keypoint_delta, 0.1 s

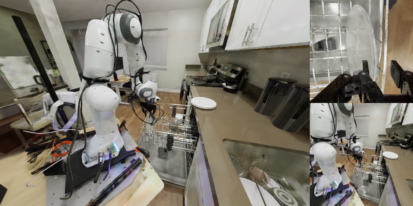R -69 525 774, -16 99 4, -96 -17 24, 33. Camera 405, 0 45 89, 100 0 0

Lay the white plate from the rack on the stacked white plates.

R502531509501500499493497501
